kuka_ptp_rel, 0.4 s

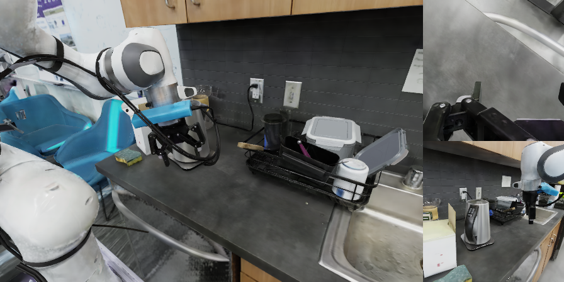R joints 4 -37 -2 -161 -17 121 -21, 317 -36 157, -4 -23 -97, -54 82 -17, 89. Camera -56 -413 500, 71 52 -47, 56 -82 -6

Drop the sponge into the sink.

PTP_REL {A1 5.21, A2 1.62, A3 1.42, A4 0.01, A5 3.30, A6 1.75, A7 -1.85}
